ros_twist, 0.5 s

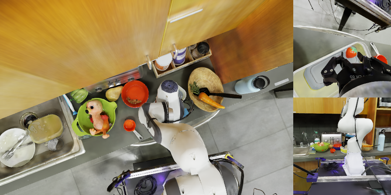R 349 31 32, -36 15 -92, -25 94 24, 61. Camera 406 91 1446, 4 -1 -100, -22 -98 0

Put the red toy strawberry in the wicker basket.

twist: {linear: {x: -0.001, y: 0.000, z: 0.000}, angular: {x: 0.00, y: 0.00, z: 0.00}}
gripper: {position: 0.060}
